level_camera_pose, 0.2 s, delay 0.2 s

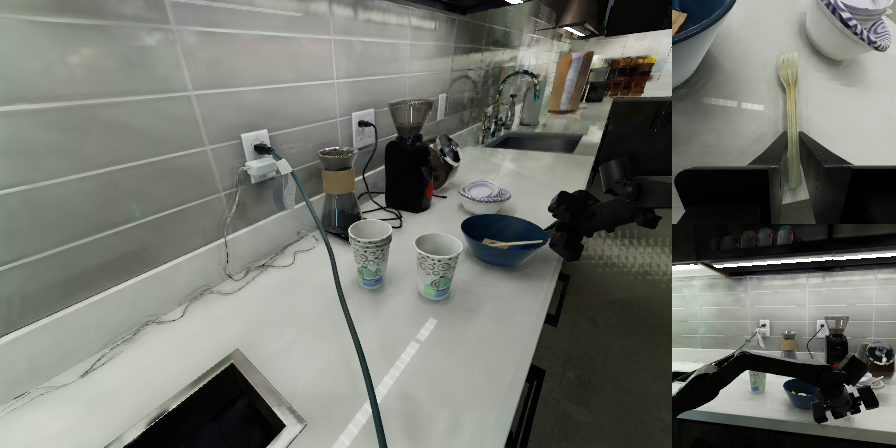R 516 385 609, -25 68 69, 64 -41 64, 7. Camera 404, -4 46 89, 100 8 0
R629596402475568569564459564007

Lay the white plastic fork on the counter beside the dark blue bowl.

R629597403475568569565459564002
